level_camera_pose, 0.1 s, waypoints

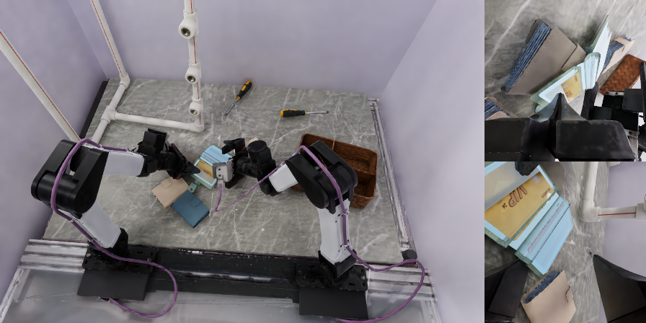R -38 860 549, -80 38 46, -7 -83 55, 88. L -140 873 500, 55 72 42, 57 -69 44, 0. Camera 910, 2 85 52, 100 -2 0
R491715387420538546493417555088 L465718375555572542557431544000

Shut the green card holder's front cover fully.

R493707392416530544508426567088 L464721373552575540559434547000
